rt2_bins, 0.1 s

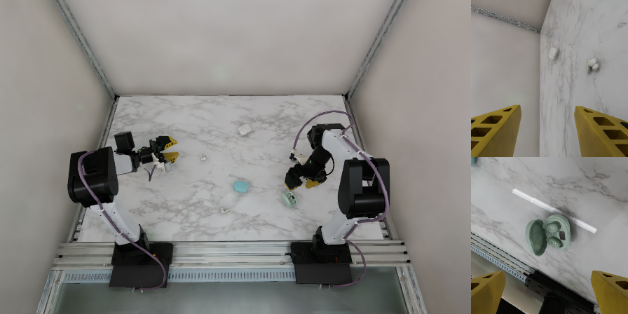R 212 -243 96, -31 30 -90, 30 -87 -39, 83. L 376 217 105, 42 -88 -21, -36 6 -93, 52. Camera -167 -6 951, 51 -1 -86, -1 -100 1

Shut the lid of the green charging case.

0 128 128 124 131 127 130 29 128 128 128 128 128 128 116
